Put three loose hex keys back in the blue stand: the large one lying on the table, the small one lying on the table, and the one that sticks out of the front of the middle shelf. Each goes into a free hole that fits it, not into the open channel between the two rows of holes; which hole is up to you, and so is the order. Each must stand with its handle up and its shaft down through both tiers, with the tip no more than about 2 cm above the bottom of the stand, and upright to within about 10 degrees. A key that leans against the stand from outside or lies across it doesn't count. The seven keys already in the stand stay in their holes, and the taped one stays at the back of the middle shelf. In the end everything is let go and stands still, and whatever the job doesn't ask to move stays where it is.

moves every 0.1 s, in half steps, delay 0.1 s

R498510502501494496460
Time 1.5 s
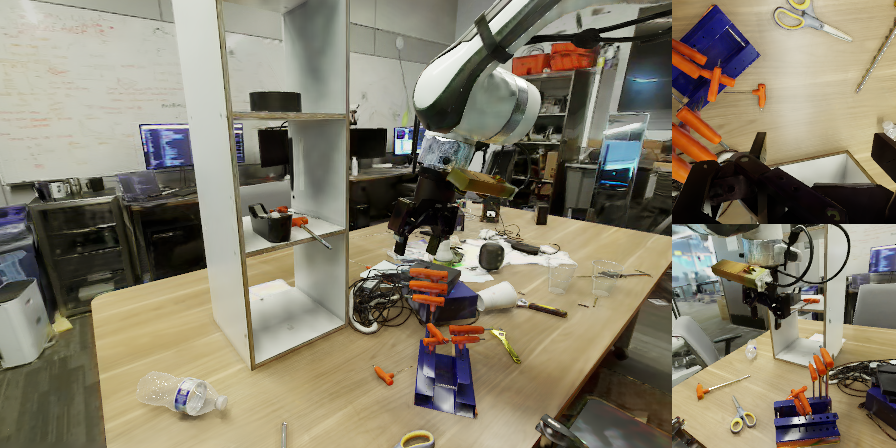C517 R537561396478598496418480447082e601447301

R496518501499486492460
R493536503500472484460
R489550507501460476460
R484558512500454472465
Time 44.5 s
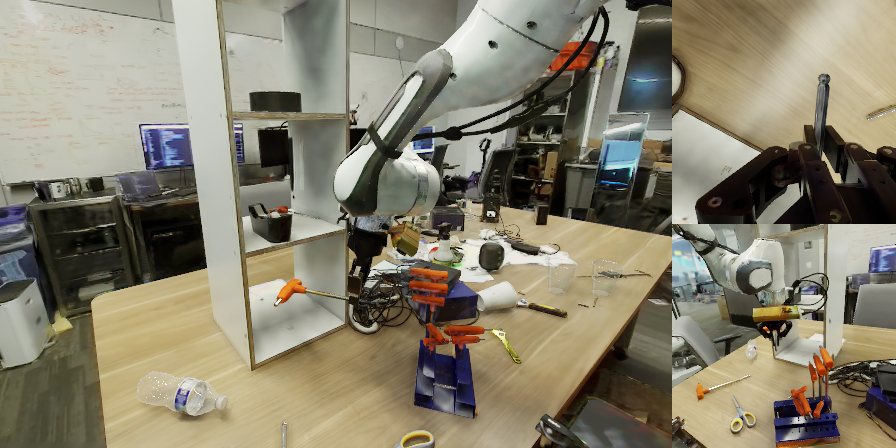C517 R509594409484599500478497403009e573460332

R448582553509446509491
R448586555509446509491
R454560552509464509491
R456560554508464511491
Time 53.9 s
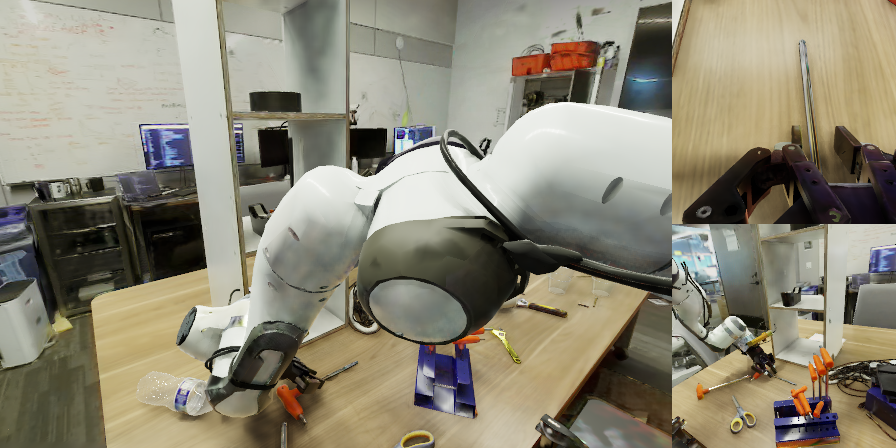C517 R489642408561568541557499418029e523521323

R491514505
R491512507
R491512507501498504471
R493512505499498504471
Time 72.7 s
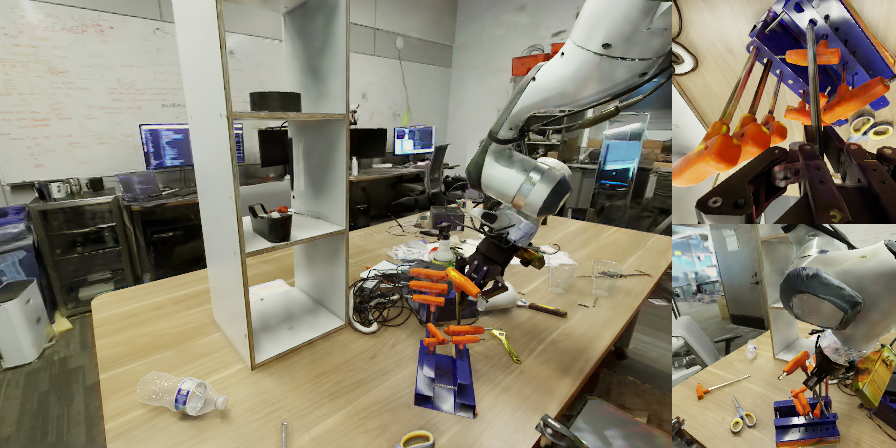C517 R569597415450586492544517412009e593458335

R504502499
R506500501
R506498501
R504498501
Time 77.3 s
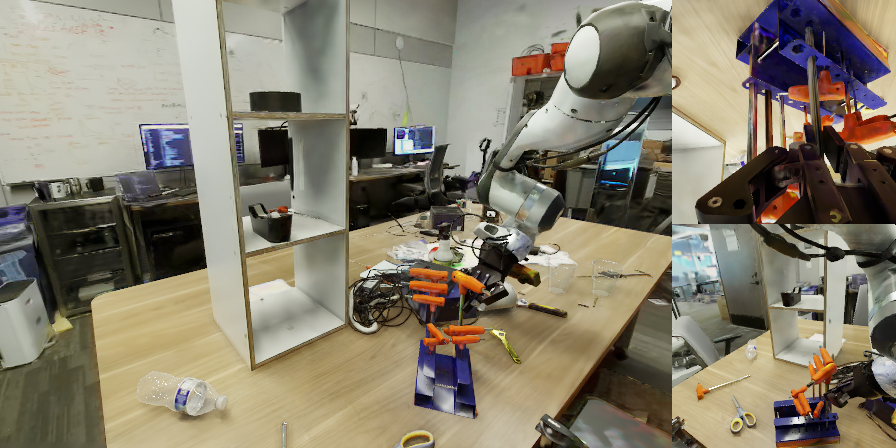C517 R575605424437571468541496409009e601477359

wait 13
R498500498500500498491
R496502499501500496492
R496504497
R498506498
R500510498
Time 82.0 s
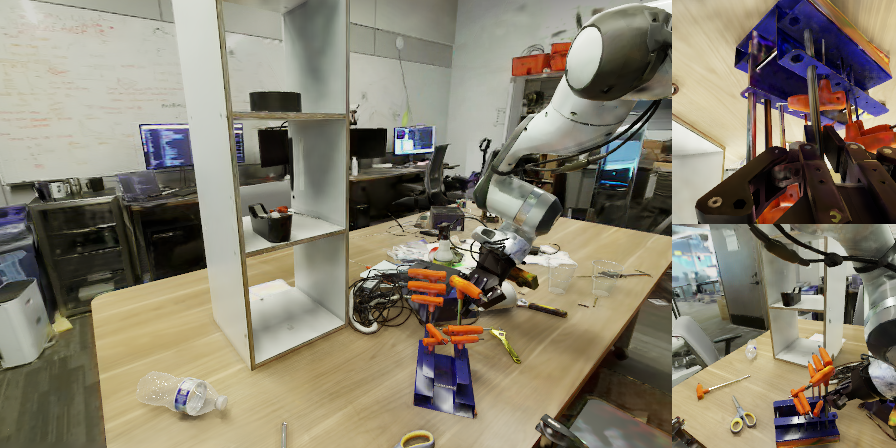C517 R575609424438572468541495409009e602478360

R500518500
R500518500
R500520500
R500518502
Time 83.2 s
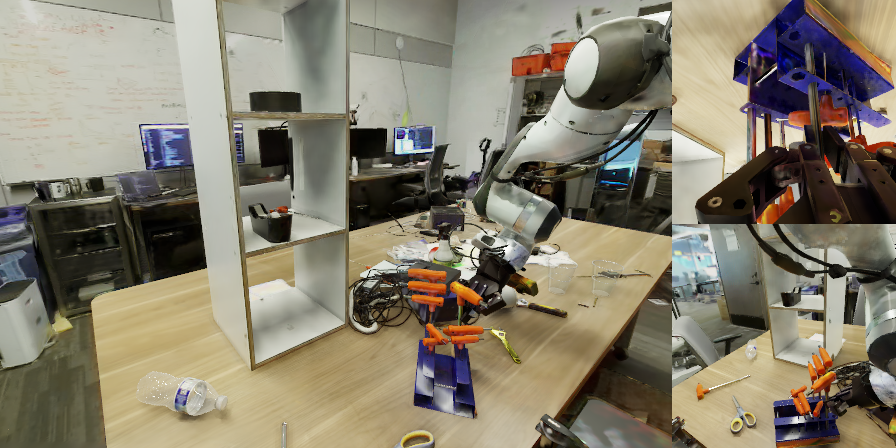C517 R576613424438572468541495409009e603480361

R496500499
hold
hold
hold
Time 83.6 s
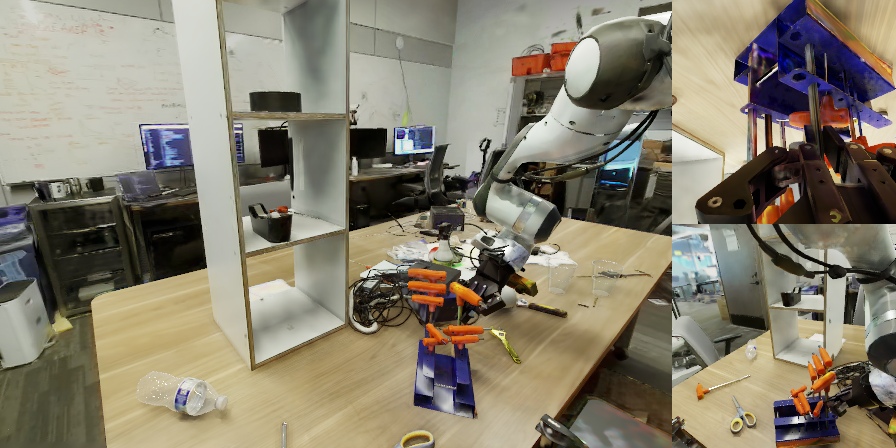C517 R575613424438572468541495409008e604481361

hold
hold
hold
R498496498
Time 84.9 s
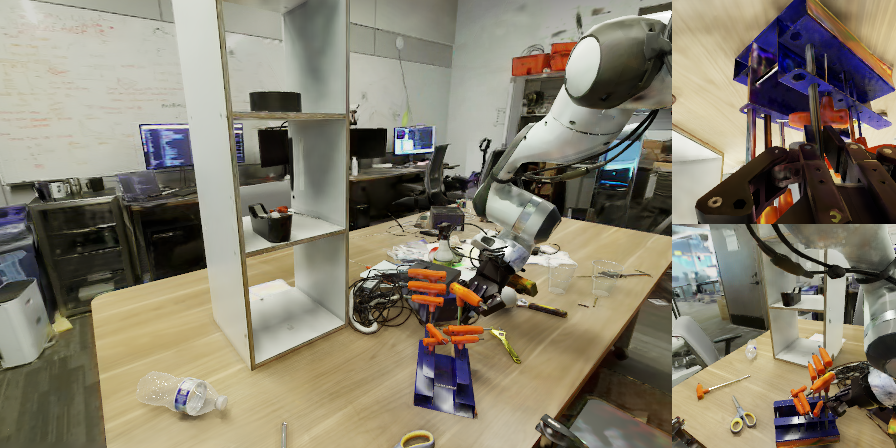C517 R575613424438572468542496409009e604480361

hold
hold
hold
R498500500500500500522
R498500500500500500522
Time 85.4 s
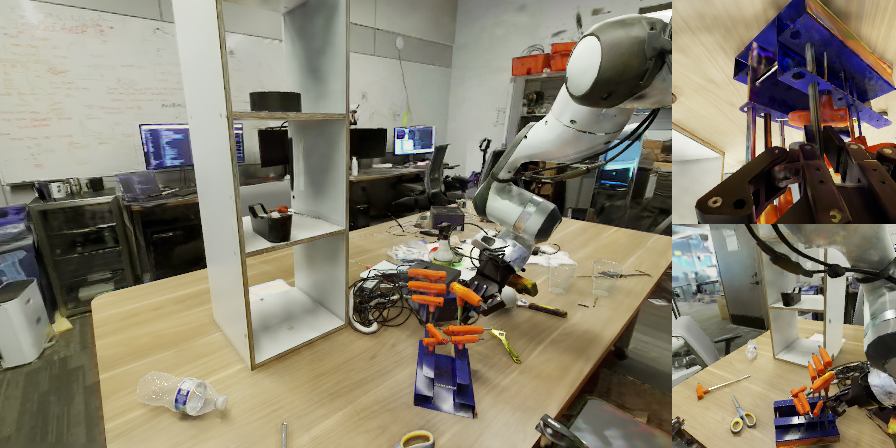C517 R575613424438572469541496409009e604480361

R498500500500500500521
R500502498500500498512
R503504496
R502506498
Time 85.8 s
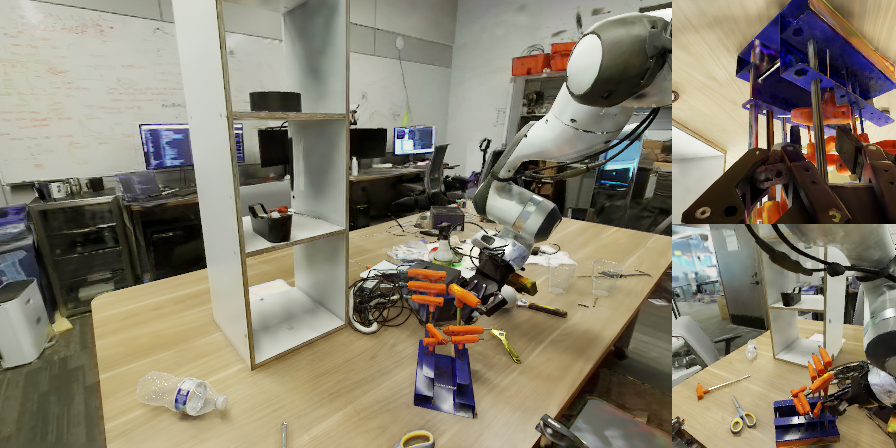C517 R575612424438572469541496409030e604480361

R502506498
R502504500
R502504500
hold
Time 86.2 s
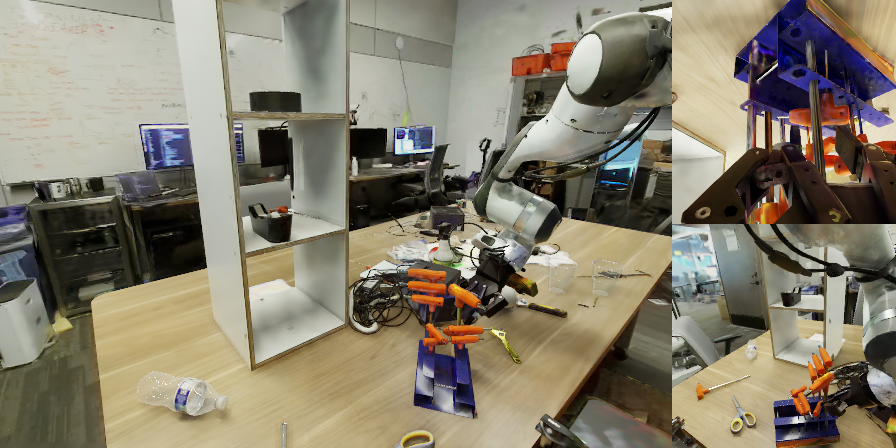C517 R575613424438572469541496409030e604480361

hold
hold
R519498509
R538496516
R559478525
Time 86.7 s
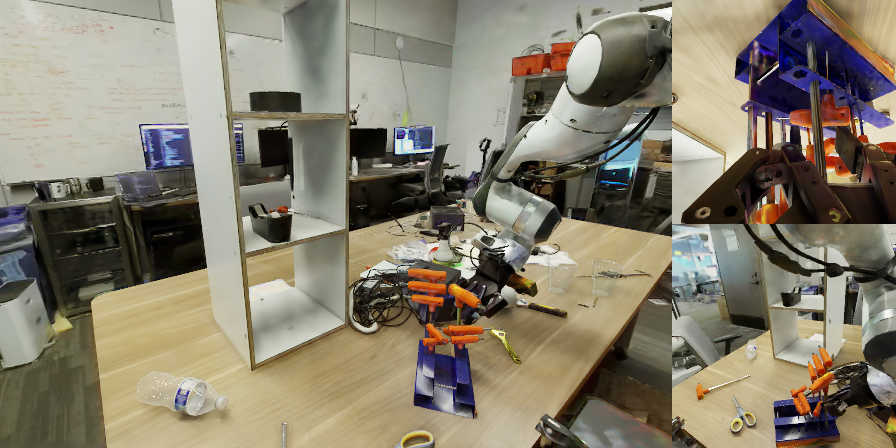C517 R576613424438572470540496409030e604480361

R574458533
R572432522501490494500
R565412509502482488500
R548398491505474477500
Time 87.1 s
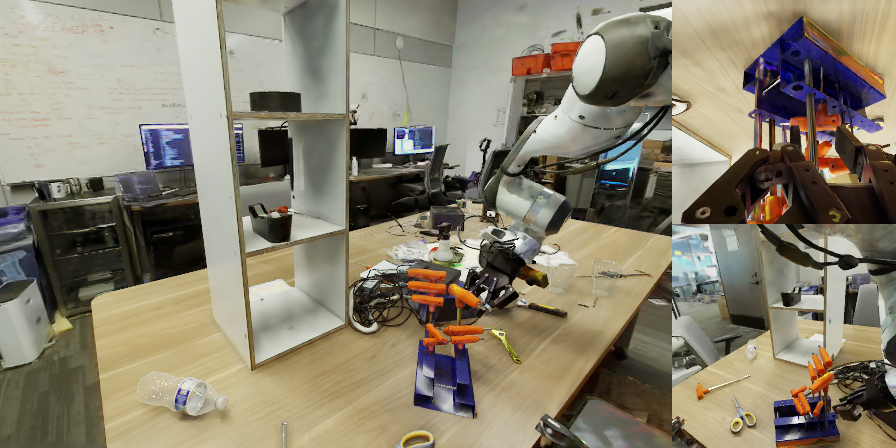C517 R586607428441575471541498409030e605477359

R531388478506468469500
R517390464507466463500
R509394451508466461500
R495408439508466461500
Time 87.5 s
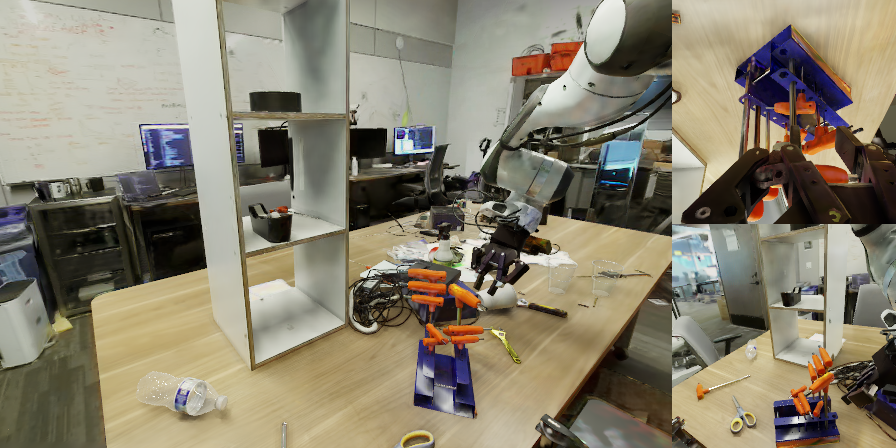C517 R589592427459585468556496417030e601469350

R485424435508468459500
R469446431508470461500
R453462431508470461500
R462476444504478470500
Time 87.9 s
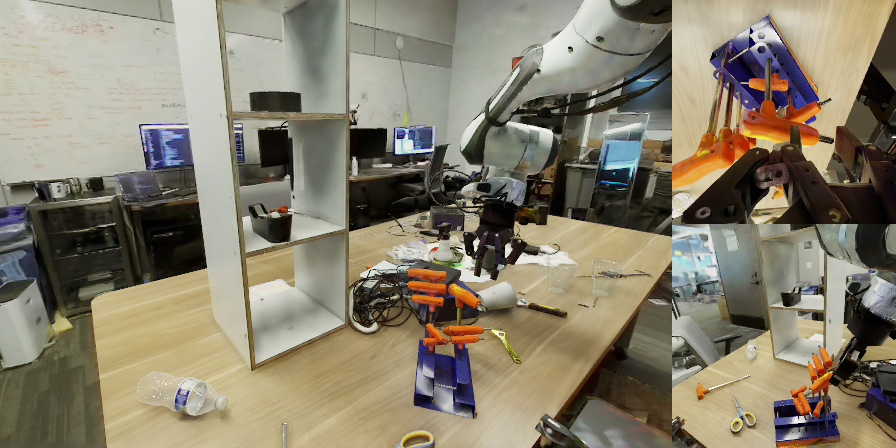C517 R584582419481592466569488429030e596460339

R457488447504480472500
R452494451504482474500
R447500450504480474500
R437504449506480473500
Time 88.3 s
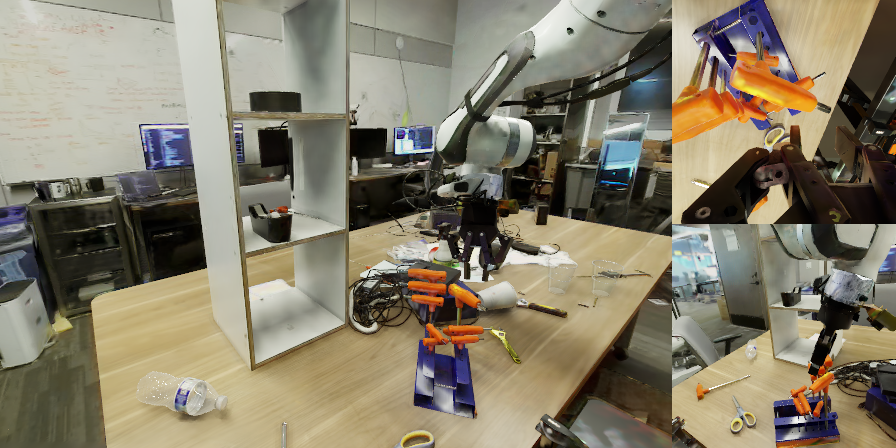C517 R574581411496594466576481438030e592456332

R432506450506480473500
R432506450508482473500
R456504466507488481500
R458508470509490481500
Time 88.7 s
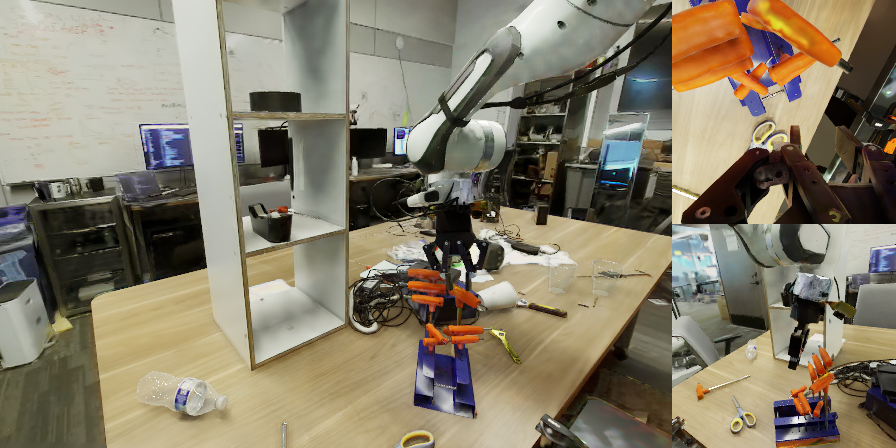C517 R562582402510594468580474447030e588455328

R458514470511488479500
R448518466512486475500
R457514474509490481500
R451520473511492481500
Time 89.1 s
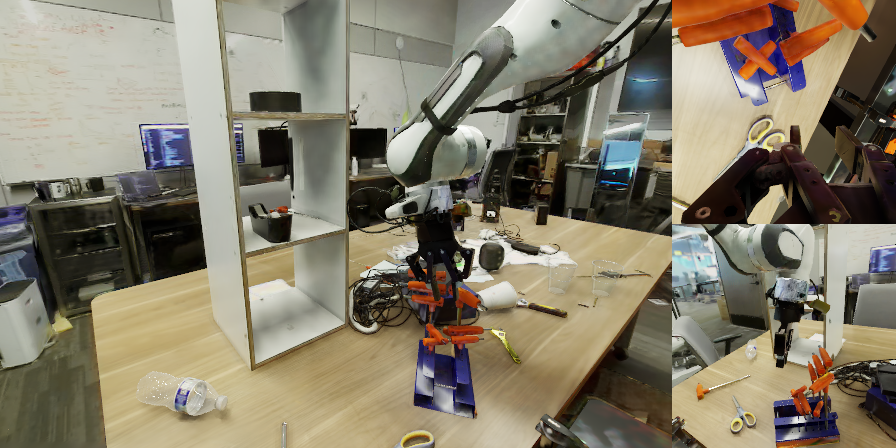C517 R554585396520594473582469452030e585454326

R453526477515492480500
R447534474517490478500
R458530482515492482500
R452538481515492482500
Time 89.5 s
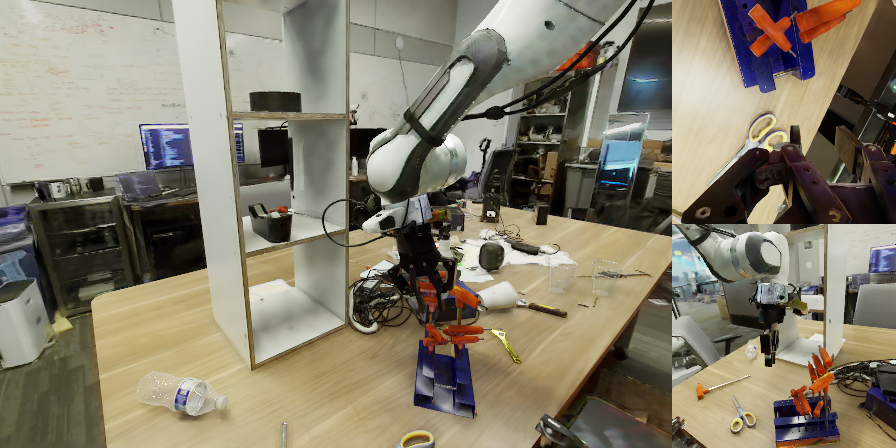C517 R546588391529594480583465456030e582455325

R450544485517494480500
R442554482519492478500
R451546489514496484500
R448548484516494484500
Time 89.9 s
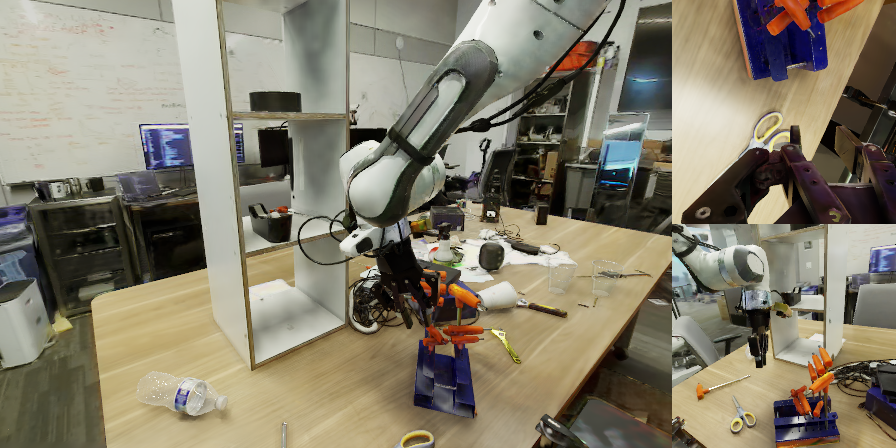C517 R538593385537592488582462458030e577456325

R445550486518494484500
R437552485523490483500
R428556478524488485500
R423558475526486488500
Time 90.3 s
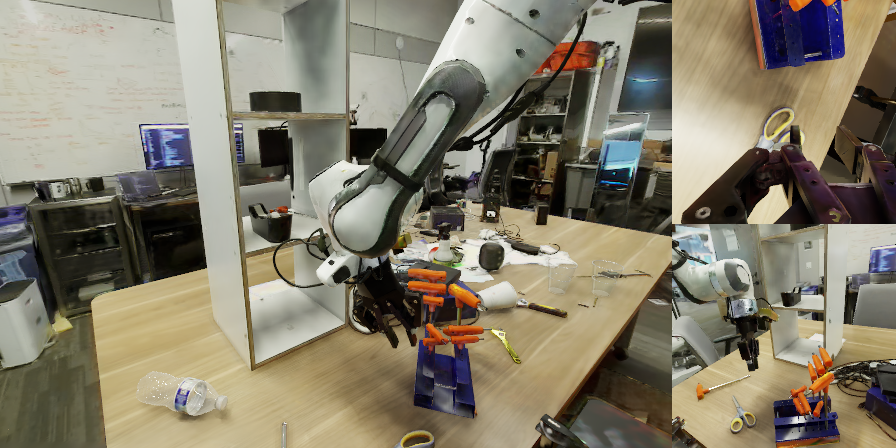C517 R532598381542591497582460459030e572458326

R426554477524488489500
R426552477525486492500
R424550479527484496500
R430544484525486497500
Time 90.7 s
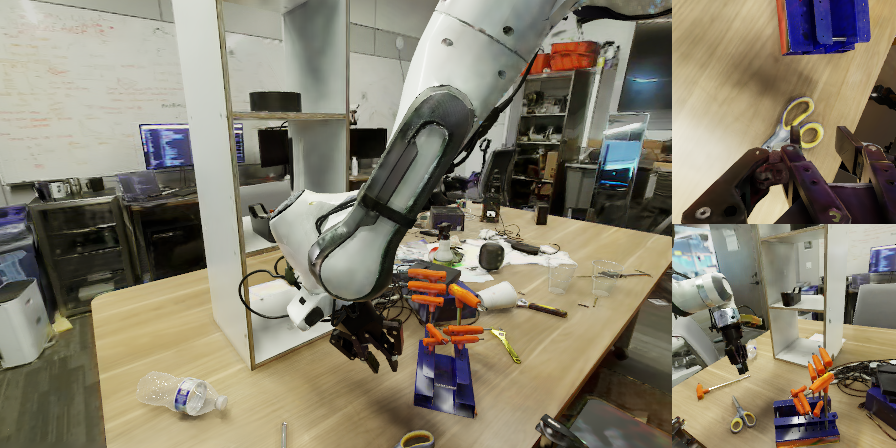C517 R521606372546588513585461464030e564462325

R428542478526484502500
R427540473528482504500
R436534481523484505500
R435534473525480510500
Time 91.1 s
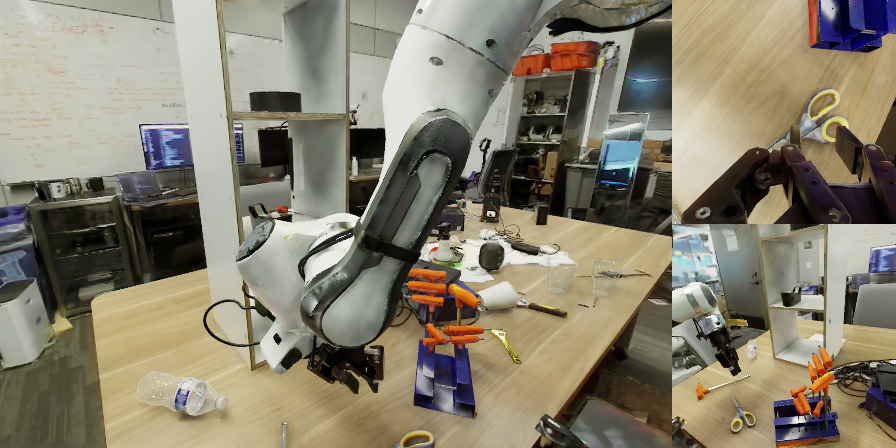C517 R511611366542586527589466470030e558464323

R434534466526476514500
R449530475522480513500
R448530466524478516500
R443528464526476518500
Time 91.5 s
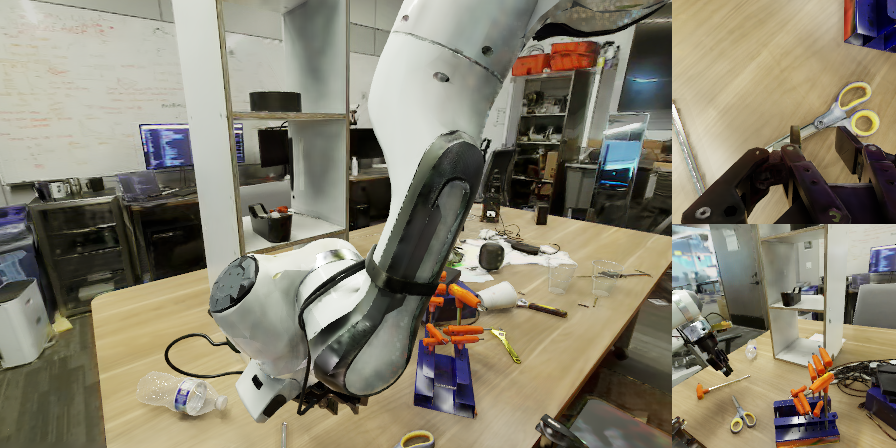C517 R503614359533585541594474479030e554465319

R453524477522482515500
R448526470524478518500
R440528467525476520500
R449526479522480517500
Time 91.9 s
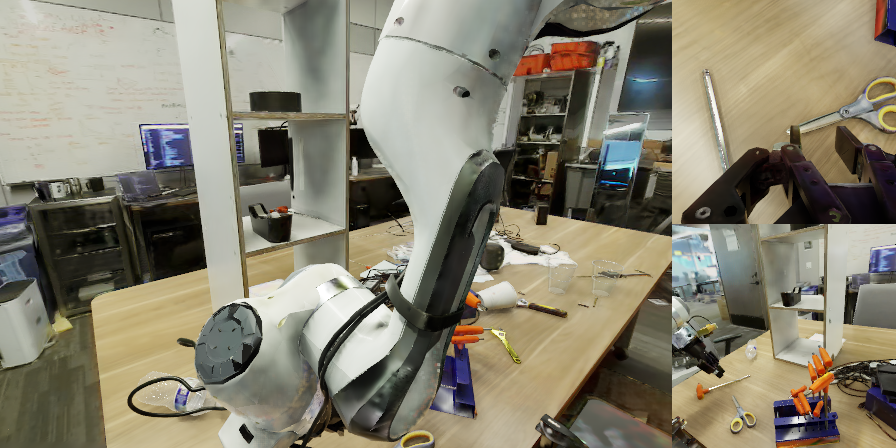C517 R496617352519582553598483491030e551466315

R446528470524478518500
R438530467525476520500
R447524478522480517500
R443530476522480517500
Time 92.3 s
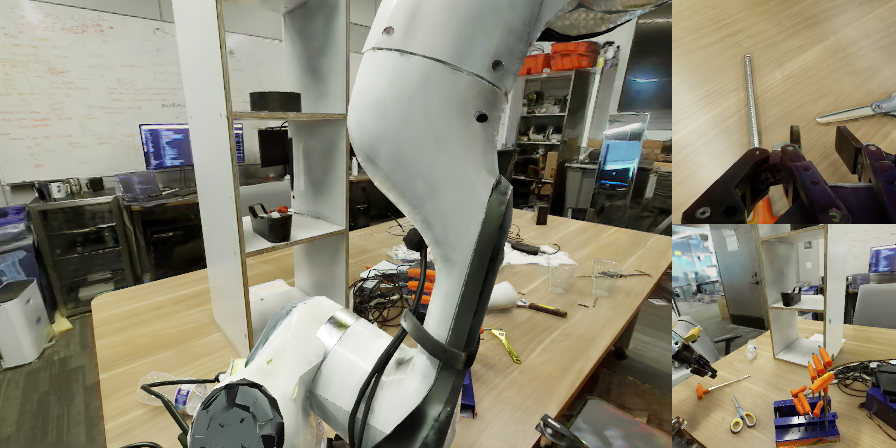C517 R489620344505578562600491503030e547468310

R444530484522482517500
R446524494522486515500
R451532505520490513500
R453534516518494513500
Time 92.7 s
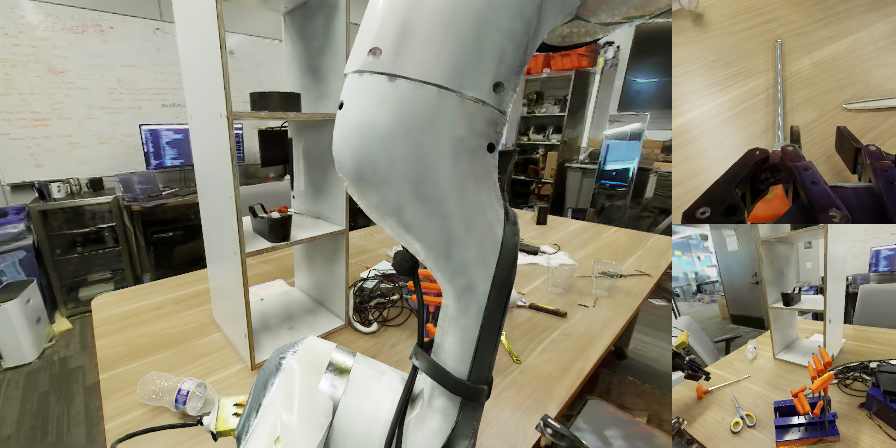C517 R485623339495575566599496512030e543471307

R456536522516496512500
R464536527513498510500
R467532530511500508500
R471528532511502508500
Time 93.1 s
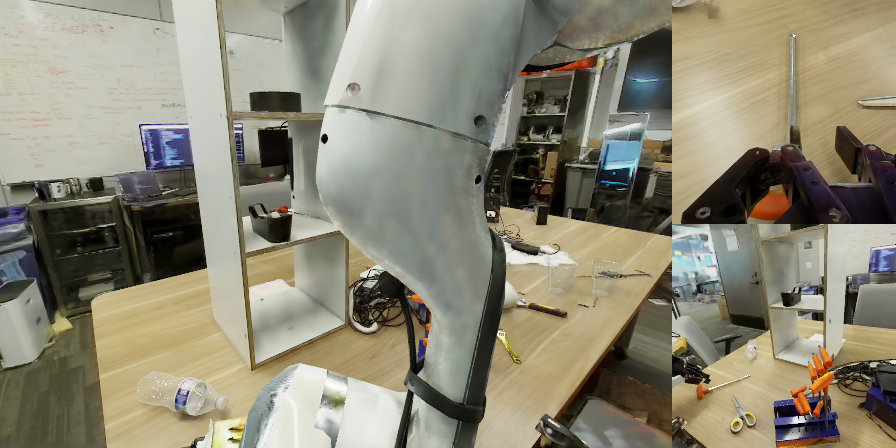C517 R483628338490572568599498516030e539475306

R471524530509504507500
R471524530509504507500
R472524528509504507500
R474520529509502507500
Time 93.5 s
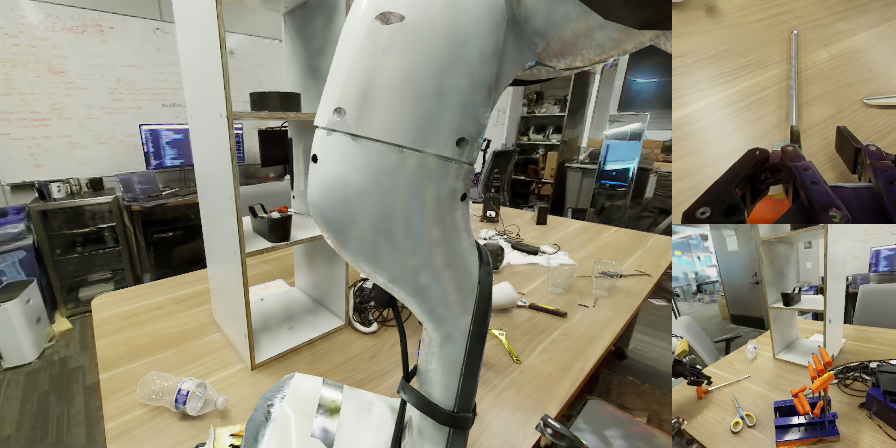C517 R483631339491572568599498516030e537477307

R474516527509502507500
R474512525509502507500
R475508523509502507500
R475506523509502507500
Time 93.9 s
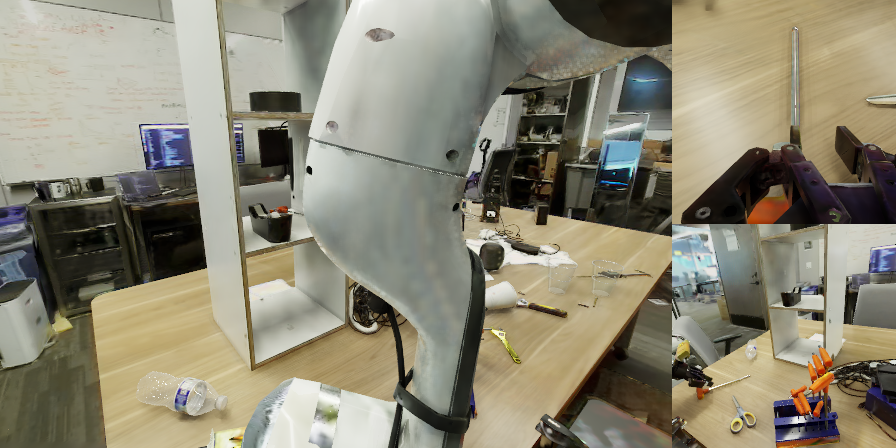C517 R482632339491572569599497516030e536478307

R477504523509502507500
R479506519507502505500
R486506514506502503500
R493504507
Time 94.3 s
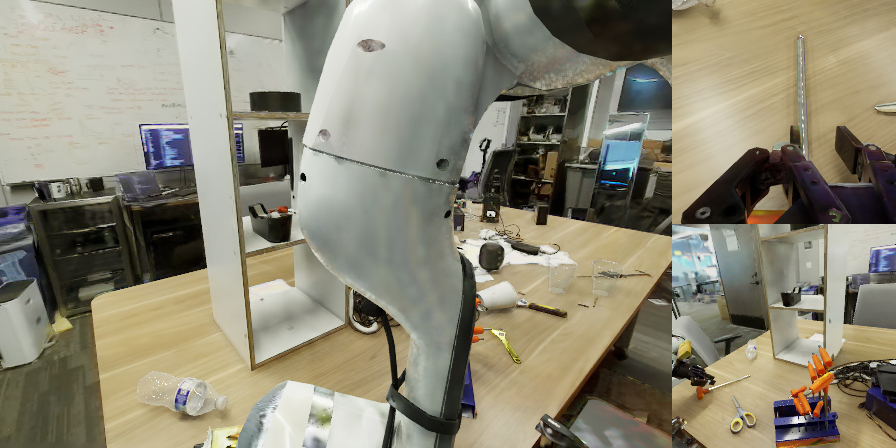C517 R480633342489570571599500515030e535480307

hold
hold
R502496498
R502496500
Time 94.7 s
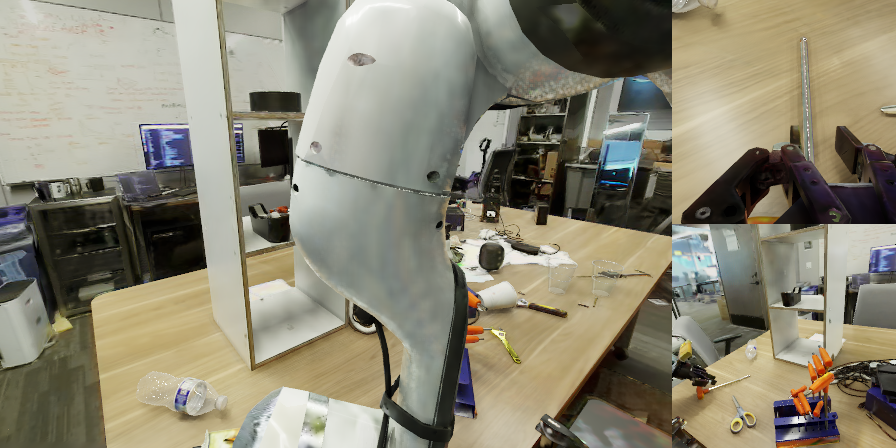C517 R479633342489569572599500515030e534481307

R502496500
R502496500
R502496500
R502496500
R502496500
R502496500
R502496500
R502496498
R502496498
R502496498
R502496498
R504496499
R504498499
R504500499
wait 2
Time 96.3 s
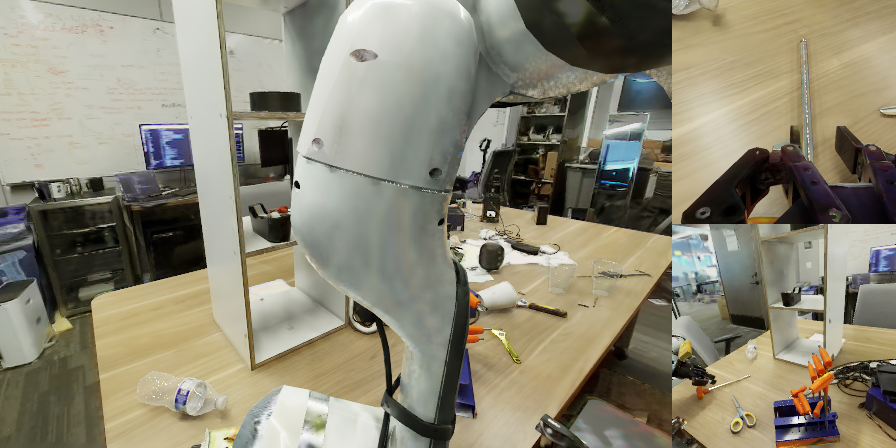C517 R479633342489569572599500515030e534481307

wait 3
R496516516498502500500
R492528527498504500500
R490532531
R487542535498506500500
R483550532
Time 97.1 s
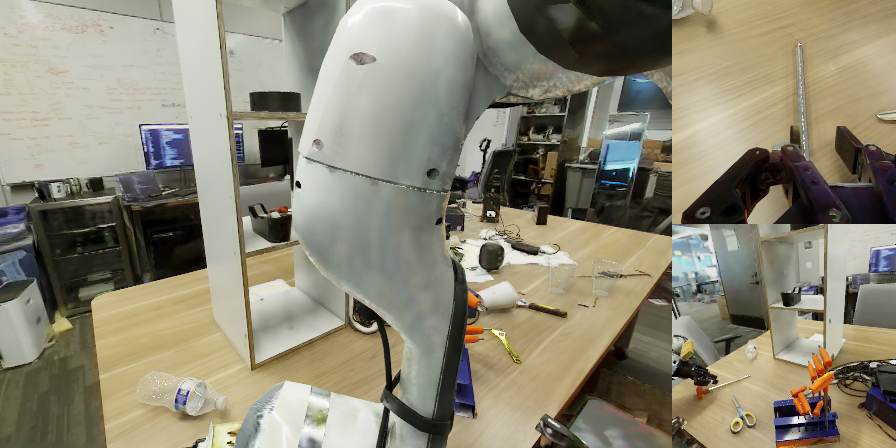C517 R480633345491568572599500513030e534482308

R480552525
R481552522
R481548518
R482544516
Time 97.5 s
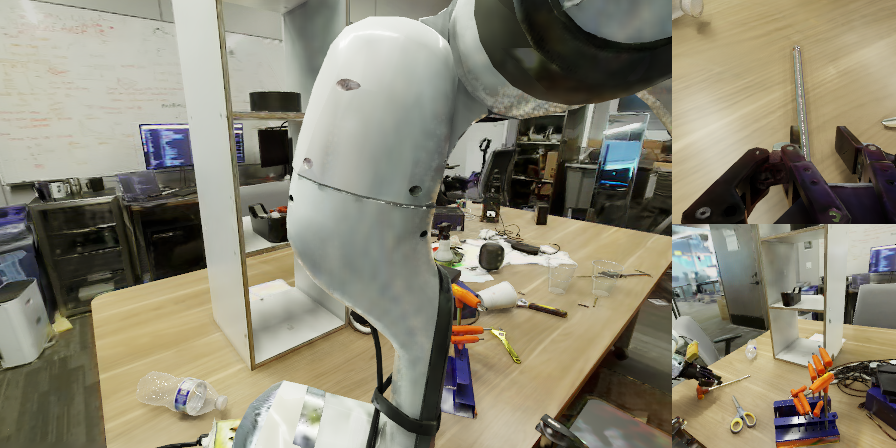C517 R479636349492568573599499511030e532484309

R484542514
R484542510
R485540508
R485540504
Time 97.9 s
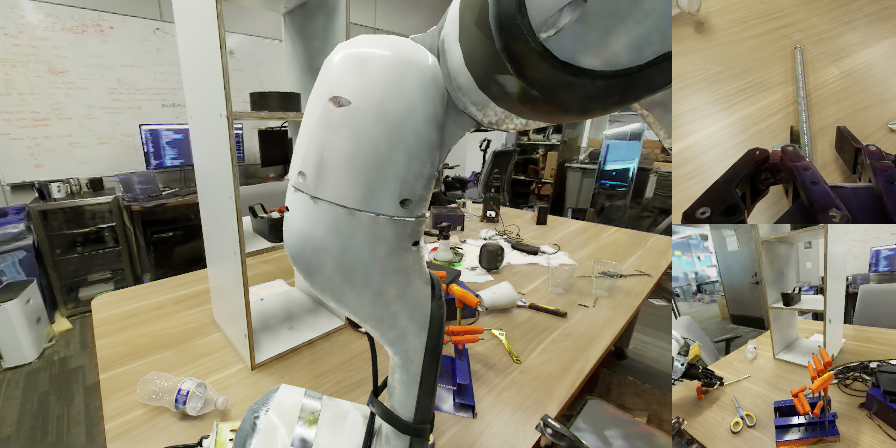C517 R479638350492568573599499511030e531486310

R485540504
R486540502
R486536502
R488534502
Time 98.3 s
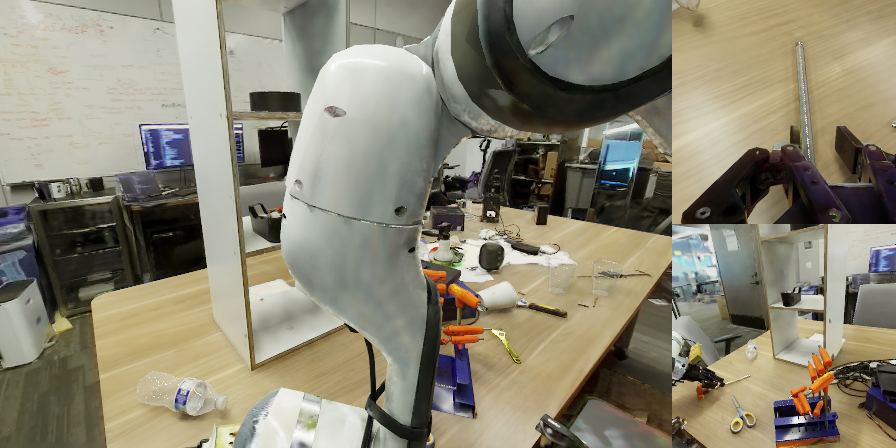C517 R479640350493568573599498512030e531487310

R488532502
R488530502
R488530502495500503469
R490526503495500503469
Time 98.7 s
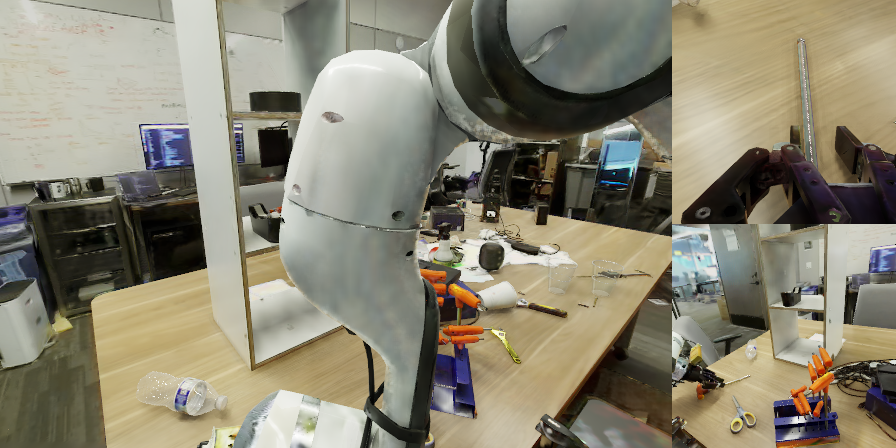C517 R478641350492569572599499512027e530488310

R493520503497502504473
R496512501498500502482
R498500498500500500490
R501498496500500500490
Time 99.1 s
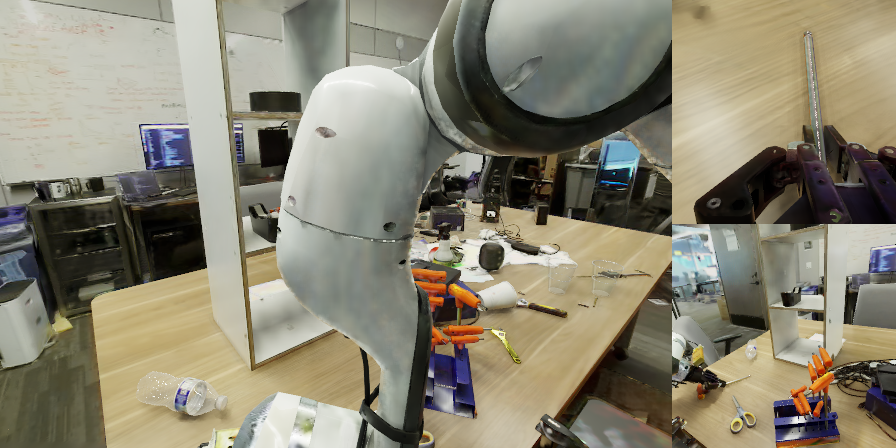C517 R477643350491569572599500512010e529490311

R501498496500500500490
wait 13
R500482498
R500466498
R518434513500508498490
R536402529501518496490
R567378554501530490490
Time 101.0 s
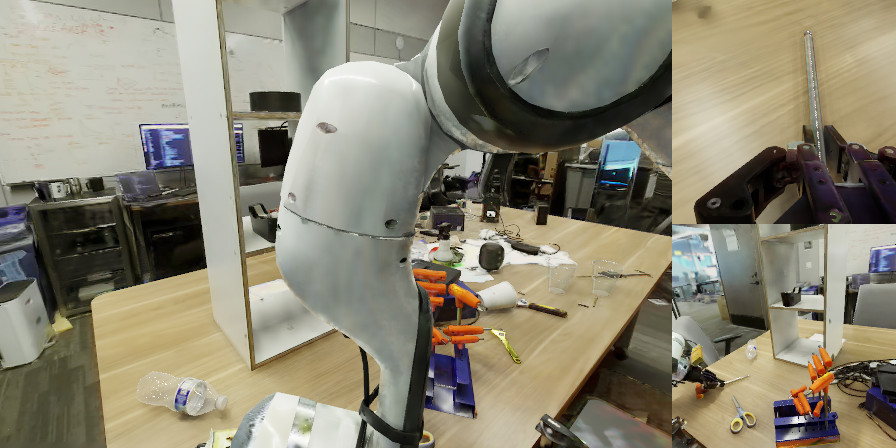C517 R477642350492569571599501511010e530488311

R594364574504540484490
R583388566504530486490
R595392568504534484490
R605392570505538482490
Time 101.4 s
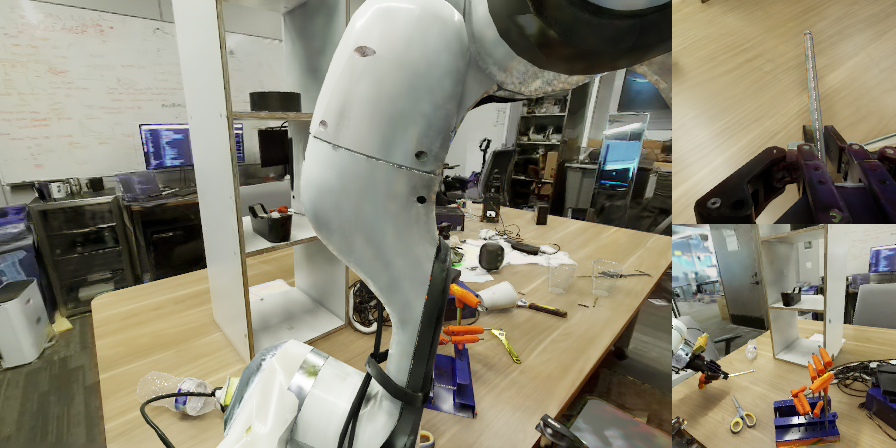C517 R486627358507570571600498493010e538478313

R618382577505544479490
R591402559503532482490
R592398562500532484490
R600394563496536483490
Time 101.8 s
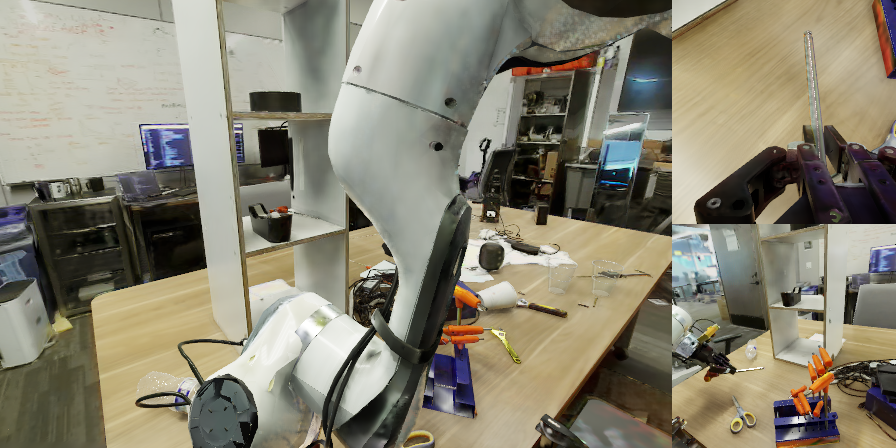C517 R497616367524568569596492474010e545471315

R613384571492542483490
R591404555492532485490
R593398556488532486490
R599396555486534488490
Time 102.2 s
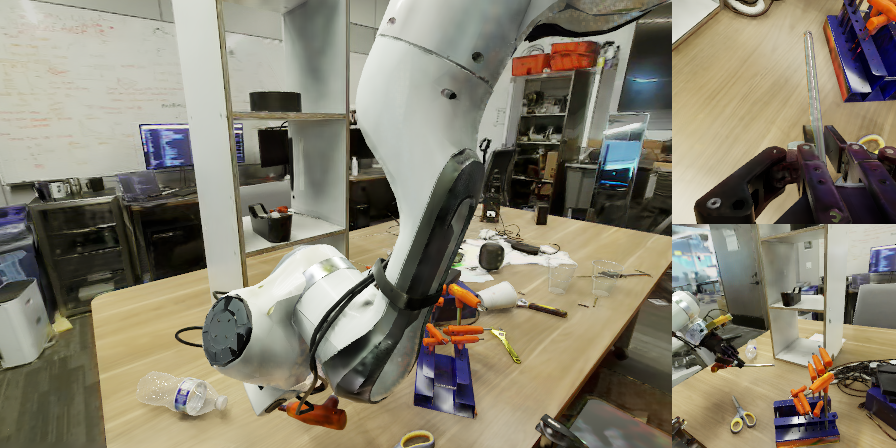C517 R508605377539569561589487457010e554465317

R611386560480540487490
R616378567473542488490
R588402549479530491490
R582402548475530494490
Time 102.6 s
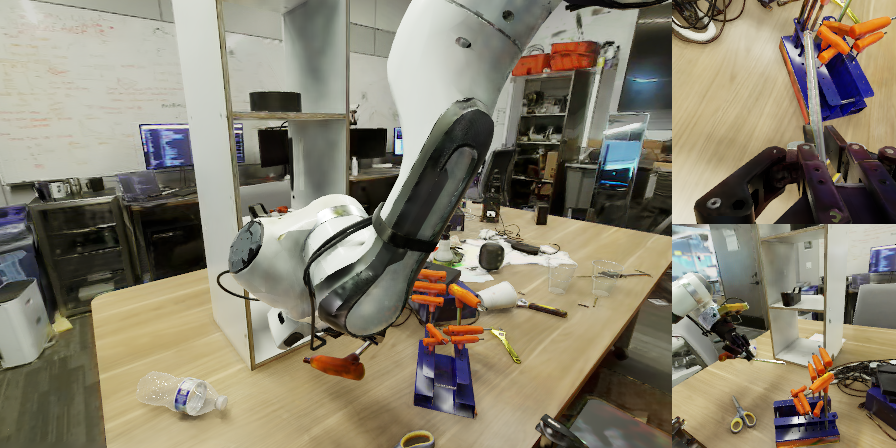C517 R521592386552572545579479442010e562460318

R583404544470532496490
R592400551466538497490
R598396564464540501490
R594406564465536507490
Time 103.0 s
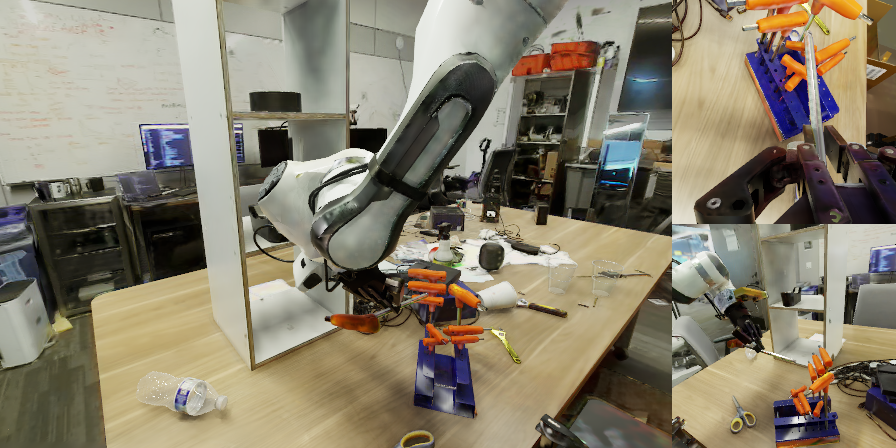C517 R532581394558577526567472432010e570457320

R587420559468534510490
R570436544472526510490
R567446540474526512490
R565450540474526514490
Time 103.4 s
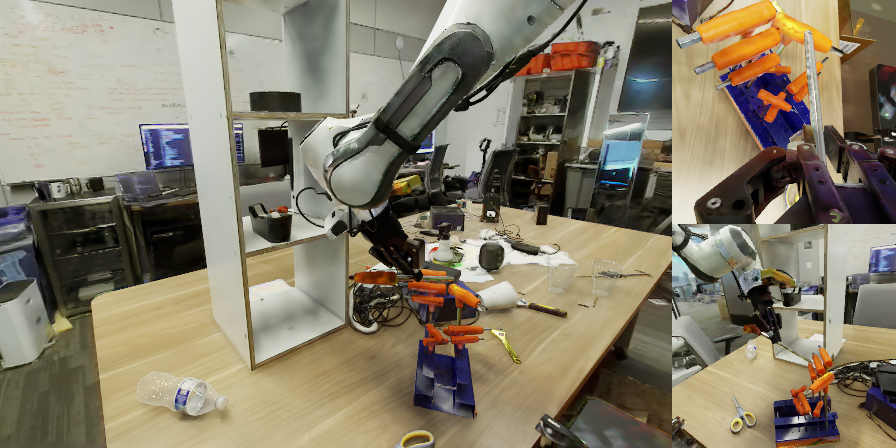C517 R543572404556583508558468425010e575455322

R560454535476522515490
R563456543477522519490
R564462547479524523490
R557466540481522522490
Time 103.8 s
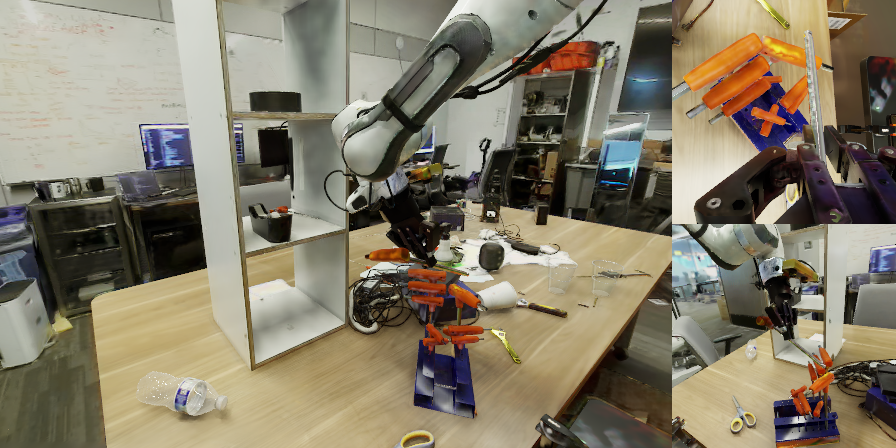C517 R552568411548587494551467420011e579455325

R560472547480522525490
R561478551480524529490
R550482544480520527490
R553488550479522531490
